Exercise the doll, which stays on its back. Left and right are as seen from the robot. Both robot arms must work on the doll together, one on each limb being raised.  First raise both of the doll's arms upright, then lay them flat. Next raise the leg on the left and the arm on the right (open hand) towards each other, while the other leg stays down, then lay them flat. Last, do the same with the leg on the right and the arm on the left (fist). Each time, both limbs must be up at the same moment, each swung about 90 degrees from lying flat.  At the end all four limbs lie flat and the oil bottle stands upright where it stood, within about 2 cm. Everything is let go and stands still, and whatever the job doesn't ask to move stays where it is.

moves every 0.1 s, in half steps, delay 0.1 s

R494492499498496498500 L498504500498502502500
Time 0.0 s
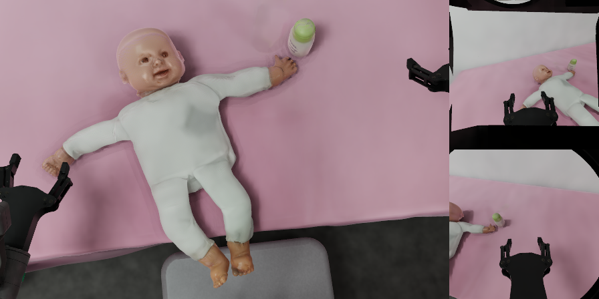C579 R587709334469558576593500538072e599700211 L427708289516525596599501484073e442683150

R490484501496490496500 L494508499496504502500
R463484504495478489500 L484518498489512505500
R439490506493470485500 L478524498485516507500
R425500506492466483500 L474526499485516509500
R427508509492466483500 L474528499485516509500
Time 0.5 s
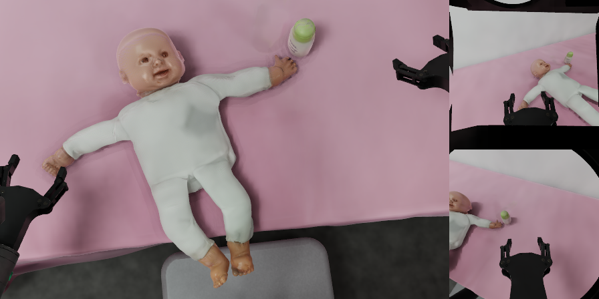C579 R578707334462563567585496553072e606696217 L425712289523533591597502474073e435682152

R429514509492466483494 L474528499485518509488
R431516507492466483494 L476528500485518509488
R431518507492466483500 L476528500485516509491
R431520509492466483500 L476530500485516507500
R431524509492466483500 L478532500483518506500
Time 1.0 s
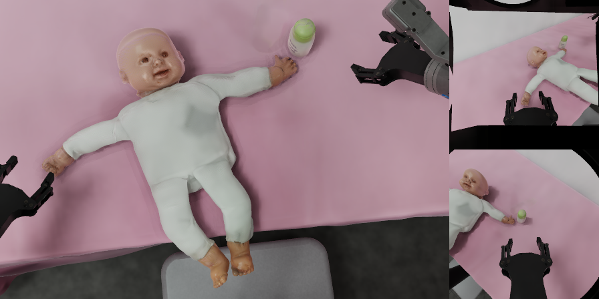C579 R559711335454574548564490576067e614689232 L420719288534547581591504459061e422677158

R433524509492466483500 L480532500483518508500
R435526507492466483500e498454580 L480532500485518509500
R435528509492466483500e492450582 L482532500485518509500
R441532510492466481500 L482532502483516508500
R439532508492466483500 L483532504483518508500
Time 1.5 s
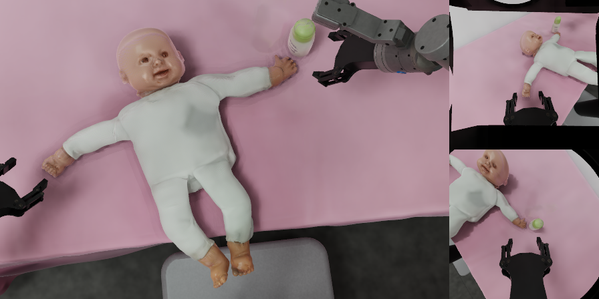C579 R542719336454584527536490593067e613679251 L415728287543560567583503445060e410672167

R437536508492466483500 L485534505485518509500
R439538508492466483500e450454573 L485534505485518509500
R461522506495480491500e477458548 L492522503491510505500
R477522510497484490500 L493516505491508505500
R475530506495480487500 L498522504489510505500
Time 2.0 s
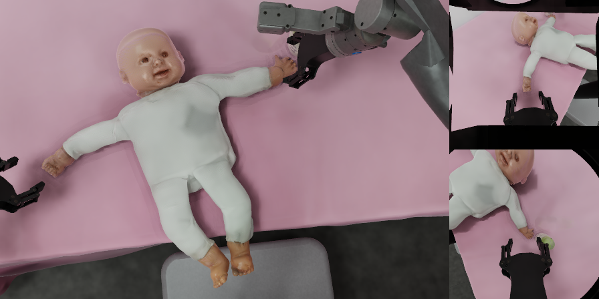C579 R529727337459591510511494599067e603671266 L413735288547570554575500434060e402667177

R466530500495478489500 L495520506491512505500
R480516502496488496500e479472526 L496512504496506504500
R490516501496492496500e488470523 L497508506496504502500
R499520506499490492500 L502510504496506502500
R492520503499490494500 L502508504496506504500
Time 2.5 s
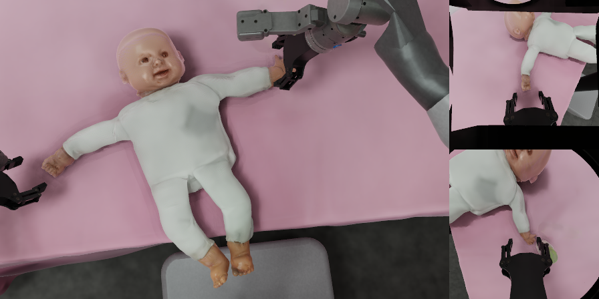C579 R525734337464593501497497600067e596666272 L413739289549574546570498429060e400666183

R490516501498490496500 L500506504496504504500
R494514501498492496500 L500506504
R494512499498494496500e486478515 L500506504498504502500
R492512499498494496500e488474515 L500506502496504502500e492490515
R500512504501492494500 L500504504e492490515
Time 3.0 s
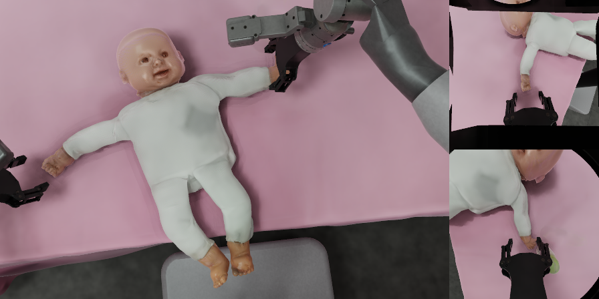C579 R522738337467594497490500599067e591663275 L413741289549577542568497426060e399667187

R498508504 L498504502498502502500
R498504500
hold
hold
hold
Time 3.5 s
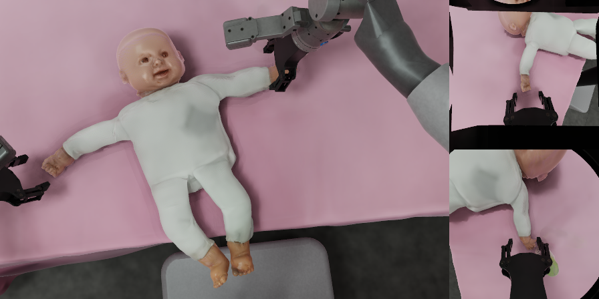C579 R522739337469595496487500599067e589662276 L413742289549577540567496426060e399666189

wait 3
R496514500 L505512507
R492528499 L509524511
R490542497 L517532514
R490542497 L517532514
R490536495 L517528514
R492528497e483496504 L513522511
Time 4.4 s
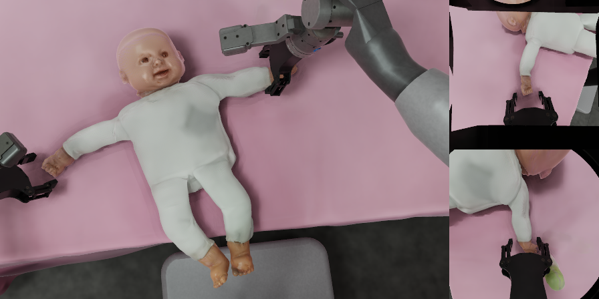C579 R520746337469595497487499599067e586664276 L415748292549578540567496426060e401670191

R494522497e487494505 L509516509
R500516502 L509512509
R496514502 L509512509
R494514499 L509512507
R496516498 L508510505
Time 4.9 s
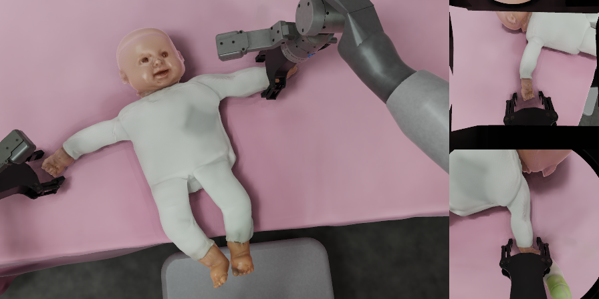C579 R519751337469595497487499599067e583664276 L417752294549578540567496426060e402673193

R496514498 L507510507
R498512498 L508508505
R498506500498500500467 L506504503500502498468e497496506
R498504500500500500467e493490505 L504502502500502500467e495494506
R498500500500500500477 L498500502500500500478
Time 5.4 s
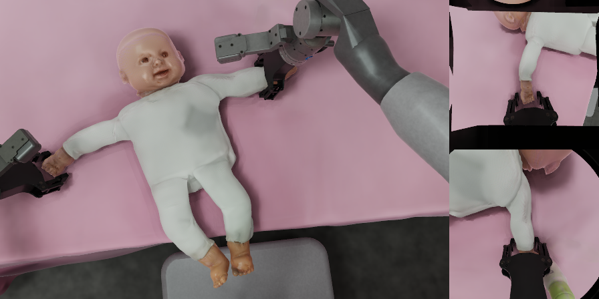C579 R518753337469595496487500599051e581665276 L419753294550577539566496425042e403674194

R504500502500498498490 L500500500500498500494
R504500502500500498491 L502500500500498500495
R504500502500500498492 L500500500500500500495
R502500502500500500492
L500500500500500500506
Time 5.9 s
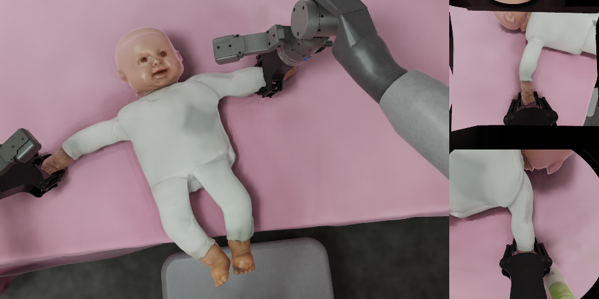C579 R518753337469595496486500599043e580663277 L419753295549577540566496425032e402673194

hold
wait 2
R502492500503500494504 L498490500502500500500
R500484500503500490500 L498478498504500502500
R500466500506500477500 L498452500510500505500
R500450502507498467500 L500430502513500507500
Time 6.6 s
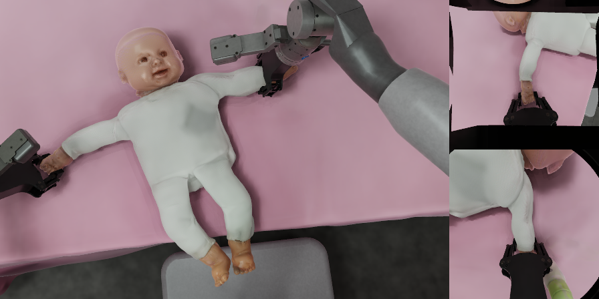C579 R519751336476597497487500599043e579662278 L419750295549577542566498425033e401671193

R489444509509490467500 L504428502513502507500
R483446512511484469500 L510432505513504507500
R478454518511476473500 L516442506510504505500
R476462522508470477500e427454507 L517450506508504505500
R473470523508466481500e432460501 L519458508508504503500
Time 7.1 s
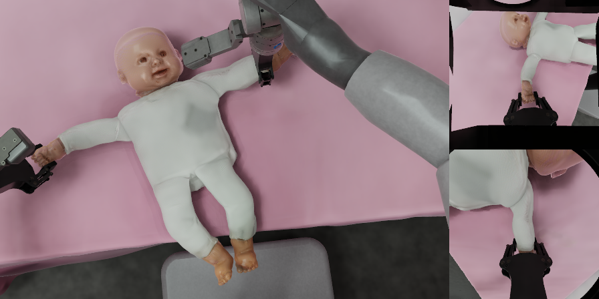C579 R517740339503600504474497597043e569652281 L420734296545575549565510425033e398663187

R473472523510464483500 L521464508508504503500
R472476519510464485500 L521468508506504501500
R468478517509464487500 L521470506506506501500
R467480513509462489500 L521472506506506501500
R467482511507462491500 L521474508506506503500
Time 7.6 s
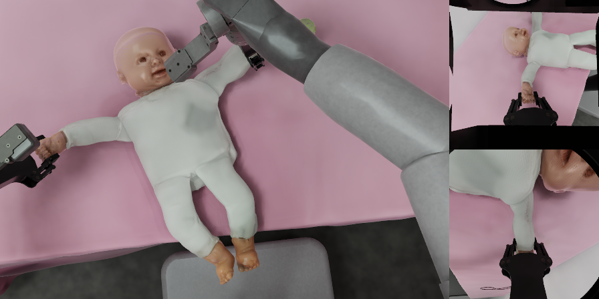C579 R512734345515598515445495583043e556646280 L424726298544573551563516424033e397660185

R465484506509462491500 L523474508504506502500
R463484504511464491500 L523474508504506500500
R462484498511462491500 L525474511504506500500
R462484494513462491500 L527474511504506500500
R463484488515464491500 L533472511504506504500
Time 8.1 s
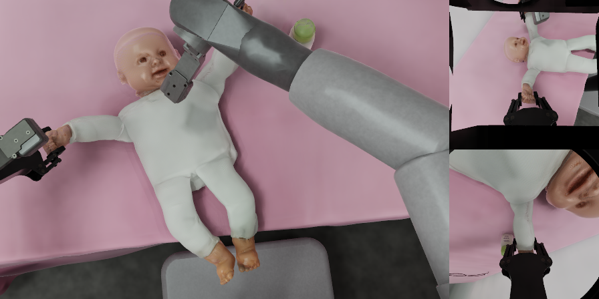C579 R505730348517594530421495561043e553643280 L428720300545572552559519422033e396659187

R465484484517466492500 L535474512501506506500
R468486481517466492500 L537476514499508508500
R470488479519466492500e510468505 L537478514497506512500
R472488477521468492500e512470505 L539480512495506514500
R474488475521468492500 L541480512494506516500
